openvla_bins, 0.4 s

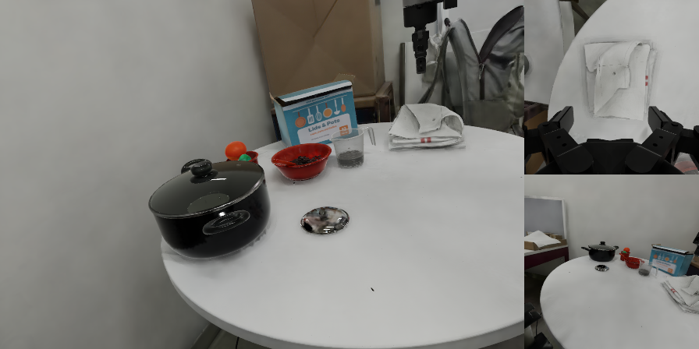R 423 -284 860, 22 90 38, -40 44 -80, 85. Camera 365, -22 -90 -38

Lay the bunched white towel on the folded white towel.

128 128 128 128 128 128 255
